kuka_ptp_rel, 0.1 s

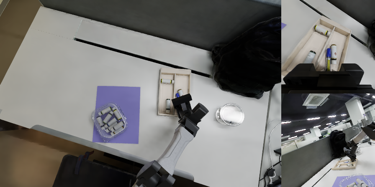R joints -24 154 130 -34 -28 -55, 576 -209 19, 61 23 -76, 56 -80 21, 26. Camera 402 -16 905, 20 7 -98, 30 -95 0

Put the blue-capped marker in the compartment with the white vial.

PTP_REL {A1 -0.20, A2 -4.08, A3 -1.90, A4 -0.26, A5 -0.34, A6 -0.12}
GRIP(42.3)
